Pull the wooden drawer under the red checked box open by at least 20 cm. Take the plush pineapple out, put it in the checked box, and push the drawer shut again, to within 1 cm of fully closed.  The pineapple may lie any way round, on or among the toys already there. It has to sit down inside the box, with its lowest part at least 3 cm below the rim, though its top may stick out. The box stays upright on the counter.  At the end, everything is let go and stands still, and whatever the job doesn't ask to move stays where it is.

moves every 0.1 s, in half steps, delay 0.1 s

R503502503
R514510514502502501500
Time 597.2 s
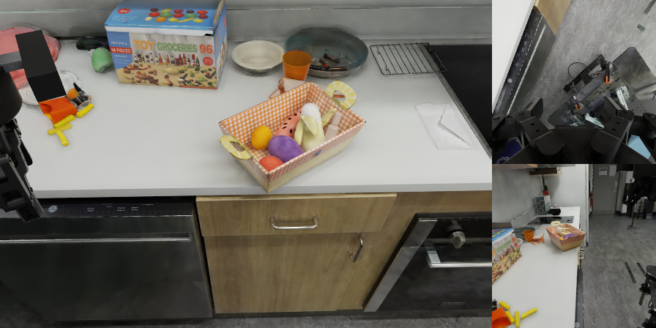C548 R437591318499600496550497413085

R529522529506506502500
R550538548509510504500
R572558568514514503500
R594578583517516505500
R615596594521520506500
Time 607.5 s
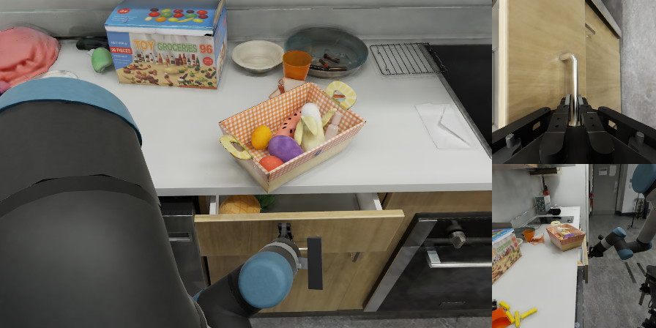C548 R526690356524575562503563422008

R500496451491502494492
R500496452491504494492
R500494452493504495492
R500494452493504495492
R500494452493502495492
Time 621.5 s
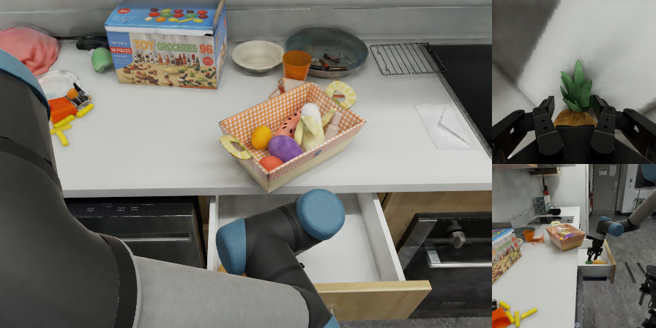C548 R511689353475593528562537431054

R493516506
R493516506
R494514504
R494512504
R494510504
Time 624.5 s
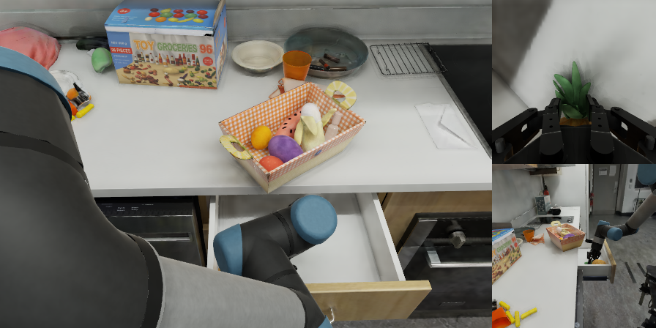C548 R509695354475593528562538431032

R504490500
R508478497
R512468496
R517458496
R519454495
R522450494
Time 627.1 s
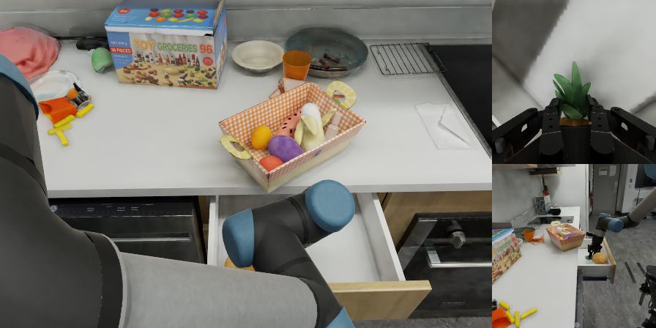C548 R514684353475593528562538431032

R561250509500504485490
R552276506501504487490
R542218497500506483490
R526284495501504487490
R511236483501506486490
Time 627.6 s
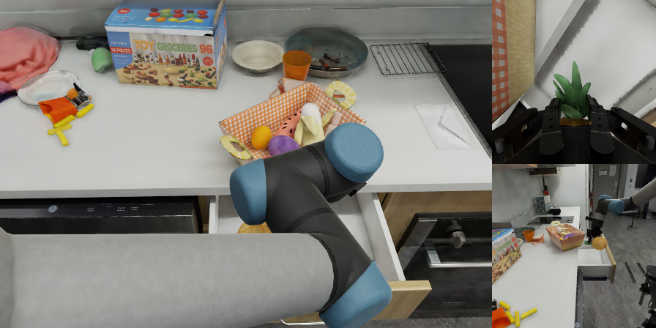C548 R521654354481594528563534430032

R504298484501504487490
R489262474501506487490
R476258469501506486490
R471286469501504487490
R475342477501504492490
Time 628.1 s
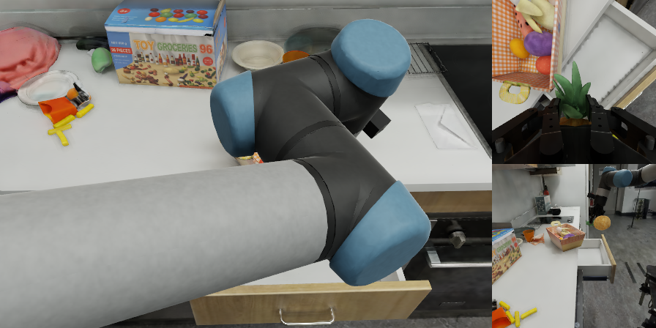C548 R521619351488595529563530429032

R483400484
R488446491
R495474496
R499488497
R500494500
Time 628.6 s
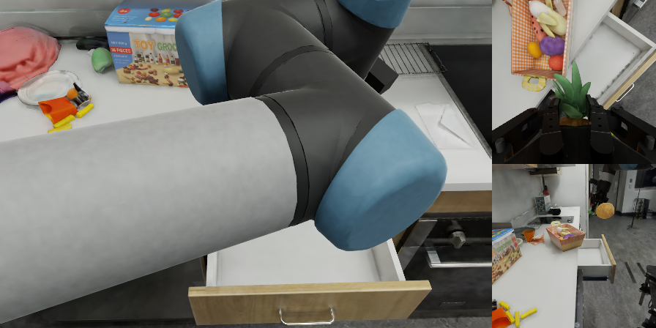C548 R519604349491595529563528428032

hold
hold
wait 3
R504504510499500497490
R515514538496500488490
R530526581491502475490
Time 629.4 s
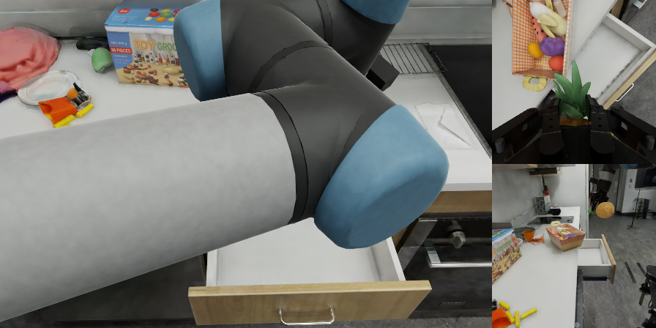C548 R519603349492595529563528428032

R541538635489506463490
R544546686490512451490
R536548728495516442490
R519542753504520437490
R506532701505516450490
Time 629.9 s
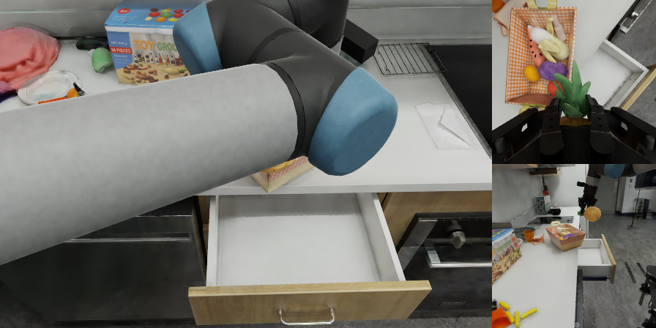C548 R525608369512596525564511424031

R488524696512516455490
R477518672514514460490
R475516643513512468490
R479512601511508478490
R484510562507506488490
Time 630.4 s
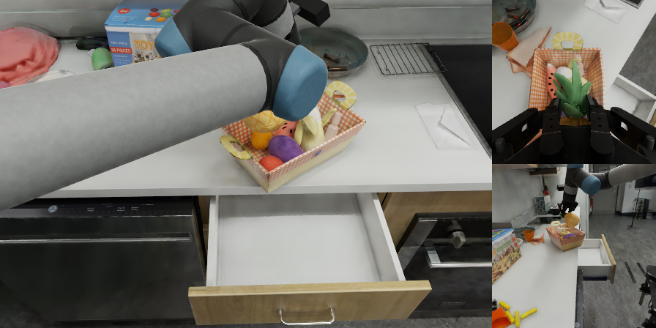C548 R524611398537589527559501419031

R490508535505502493490
R493508519
R496506509
R498508506
R497508503
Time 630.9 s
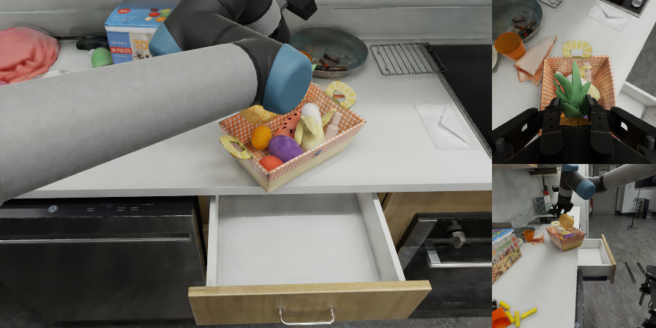C548 R523611403541586529558500418031

R497508501
R498506499
R498504499
hold
hold
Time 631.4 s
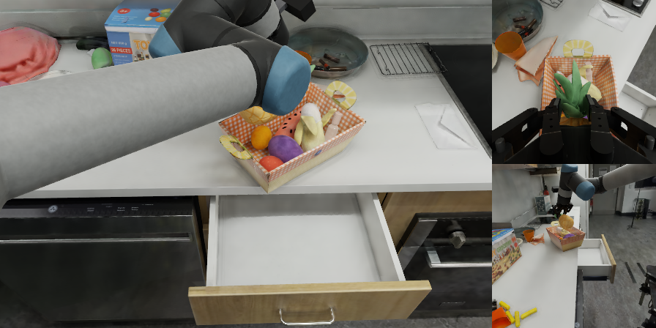C548 R522612404541586529558500418031

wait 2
R501510498
R501520498
R501530498
R500536500
R502540501
R502542501
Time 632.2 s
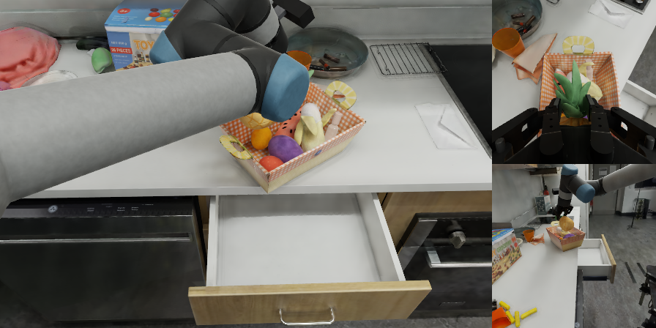C548 R522615404541587529558500418031

R502542501
R502542501
R502532501
R502530501
R502528501
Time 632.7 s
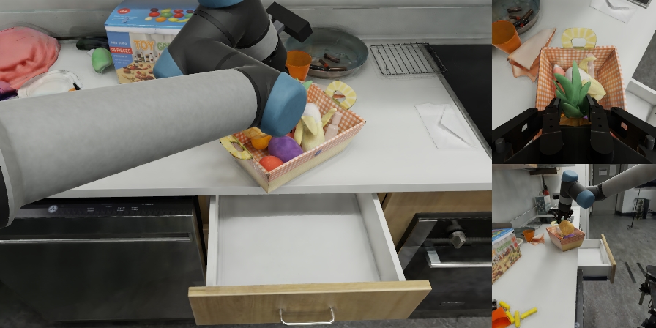C548 R522621404541587529558500418031

R502526501
R502526501
R502524501
R502524501
R502522501
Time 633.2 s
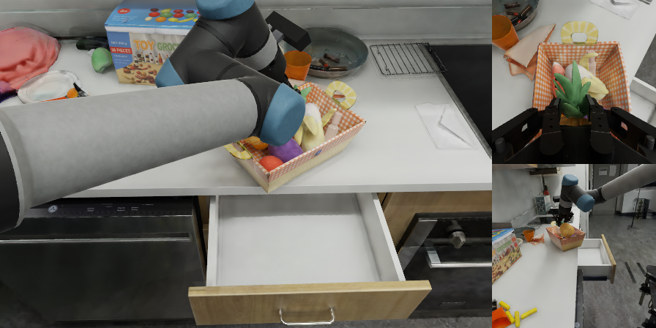C548 R522625404541587529558500418031

R502520501
R502518501
R500516500
R500514500
R500512500
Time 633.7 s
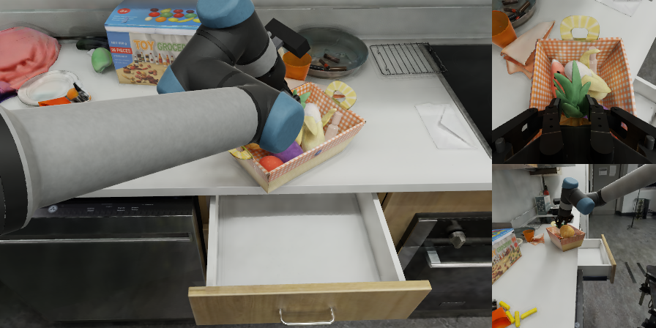C548 R522628404541587529558500418031

R502512501
R502510501
R502508501
R502508501
R502508501
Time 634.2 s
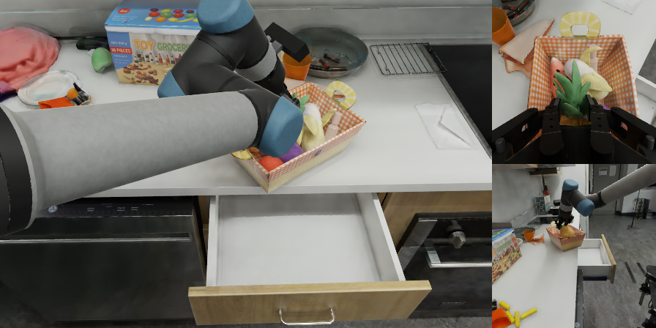C548 R522630404541587529558500418031

R502508501
R502508501
R502508501
R502508501
R502506501
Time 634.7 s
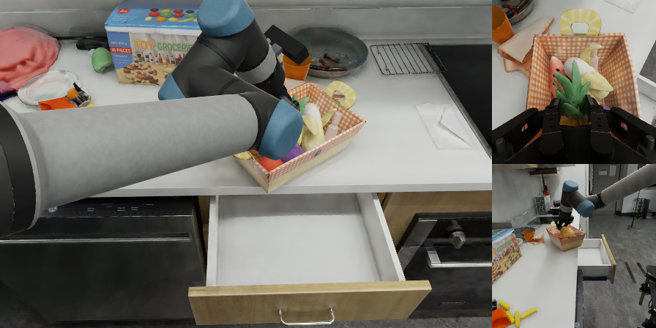C548 R522631404541587529558500418031

R502506501
R502506501
R502506501
R502504501
hold
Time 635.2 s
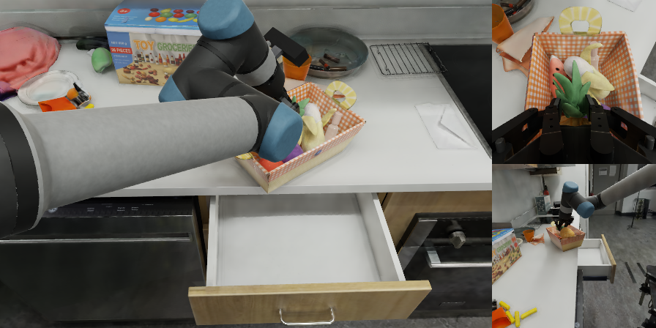C548 R522632404541587529558500418031

hold
hold
hold
R500498500500502500531
R501498498500502500531
R499498497500502500531
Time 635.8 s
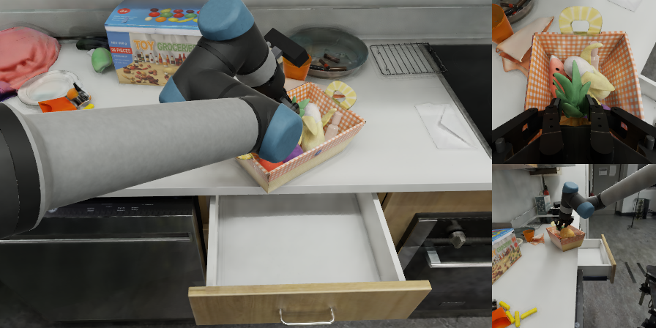C548 R522633404541587529558500418031

R498498499500500500531
R496488499500500500528
R494478498500500500514
R493468497
R491458494
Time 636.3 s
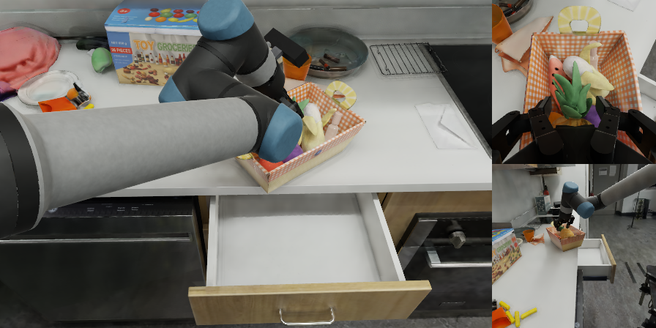C548 R522632403541587529557500418062

R491452494
R491448496
R491448496
R491446496
R491446496
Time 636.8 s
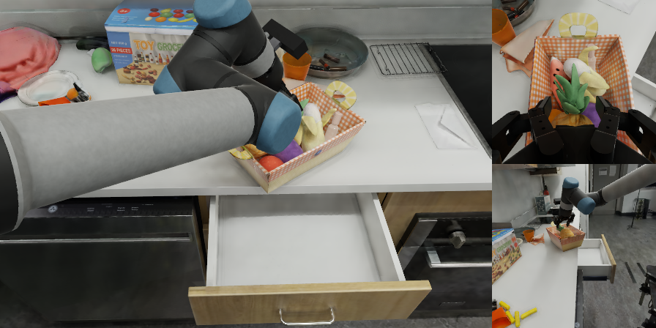C548 R521627402541587528557500418062

R491446496
R491446496
R491446496
R493456497
R494466498
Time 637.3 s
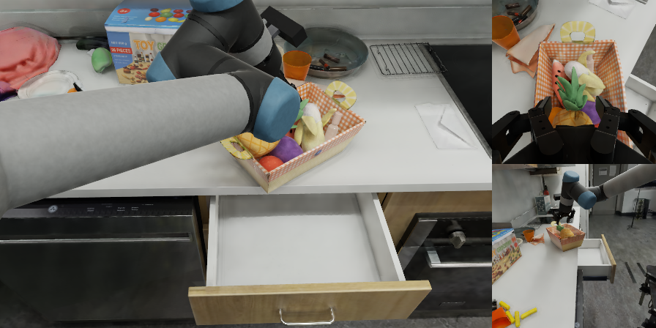C548 R520621402541587528557500418062

R496474500
R497480501
R499484502
R499490502
R500496500
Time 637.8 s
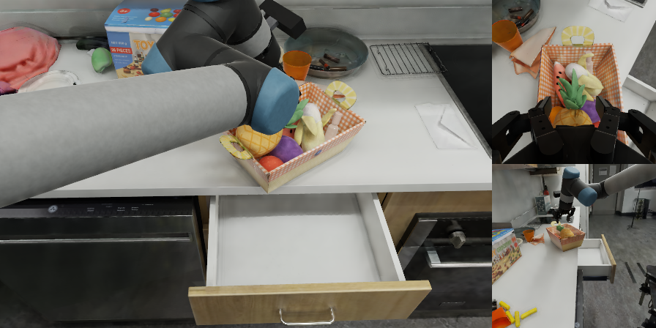C548 R519618401541587529557500418062

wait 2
R500504500
R500504500
R500504500
R500504500
R500506500
R500506500
R500506500
R502508490
R509514462500506504500
R518522419501512507500
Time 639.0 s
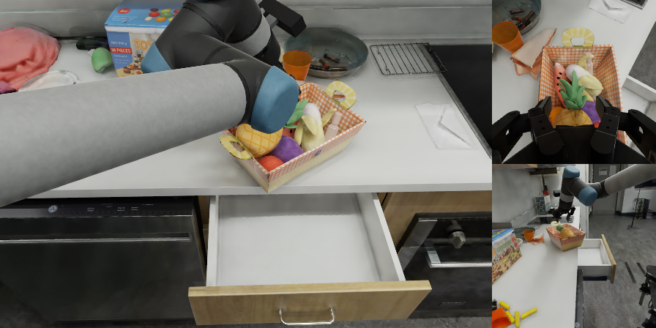C548 R519617401541586529557500418062

R525530368506522511500
R528542317510530513500
R520554273513538516500
R505566241515542517500
R497554292512534513500
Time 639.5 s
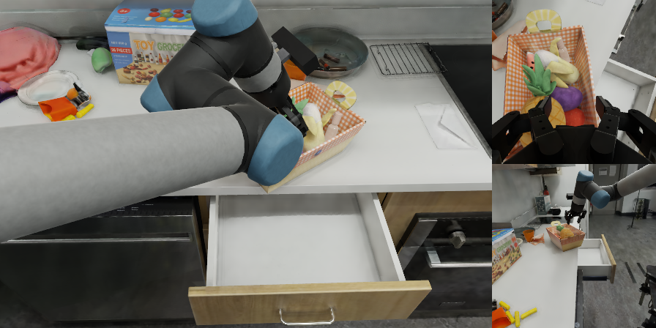C548 R522624381539588527547506412062

R477562282514538514500
R456570278516540515500
R436580263517544516500
R443564314514536512500
R428568320514536512500
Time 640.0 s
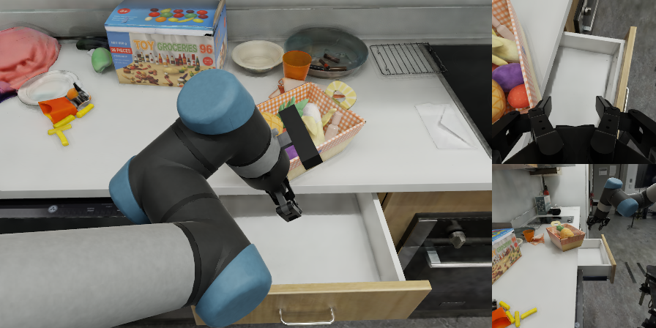C548 R519634346537589525527515405062

R419568336515534510500
R411568346515534510500
R415562367513530510500
R431548399510524506500
R453532434507516505500
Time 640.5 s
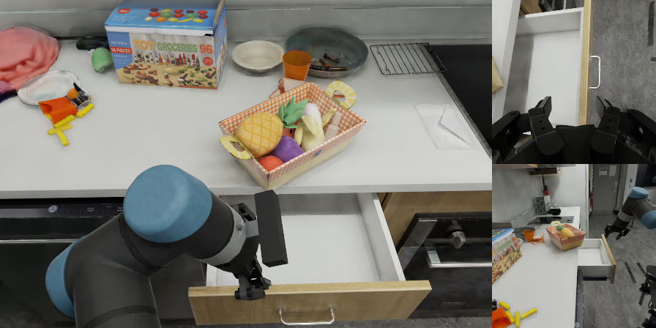C548 R507645322536590525509523403062

R472516463506510502500
R486508481
R495502491
R500498496
hold
